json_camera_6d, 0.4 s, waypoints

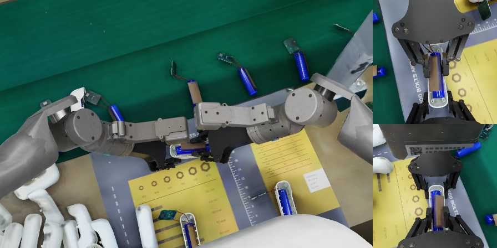R 21 47 869, -73 27 63, -9 -95 31, 19. L -23 59 896, 64 19 75, 8 95 -31, 28. Camera 889, 0 -31 -95
{"right": {"position": [0.021, 0.047, 0.869], "rotation": [-0.681, -0.164, -0.713, -0.092, -0.947, 0.307], "gripper": 0.019}, "left": {"position": [-0.023, 0.059, 0.896], "rotation": [0.767, -0.253, -0.590, 0.076, 0.948, -0.308], "gripper": 0.028}}

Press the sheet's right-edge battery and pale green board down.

{"right": {"position": [0.021, 0.046, 0.867], "rotation": [-0.681, -0.164, -0.714, -0.093, -0.947, 0.306], "gripper": 0.034}, "left": {"position": [-0.023, 0.059, 0.896], "rotation": [0.767, -0.254, -0.590, 0.077, 0.948, -0.308], "gripper": 0.000}}
